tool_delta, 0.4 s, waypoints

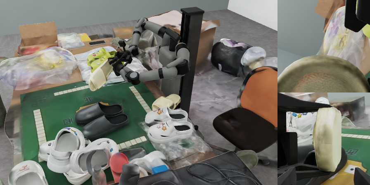R -148 778 1532, -49 -7 -87, -86 20 47, 50. L -180 770 1470, -63 3 78, 32 92 23, 76. Camera 1013, 0 56 83, 100 0 0

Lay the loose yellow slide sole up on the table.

R500501567500500500501 L500500500500500500460
